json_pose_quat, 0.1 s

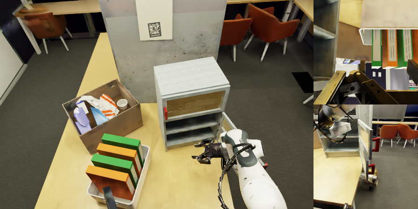R 588 118 352, 21 83 -51, -97 22 -3, 67. Camera 5 207 1389, 66 10 -74, 7 -99 -7
{"arm": {"position": [0.588, 0.118, 0.352], "rotation": [0.395, -0.548, 0.675, 0.296], "gripper": 0.067}}

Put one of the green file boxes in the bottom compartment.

{"arm": {"position": [0.597, 0.193, 0.304], "rotation": [0.427, -0.523, 0.663, 0.323]}}
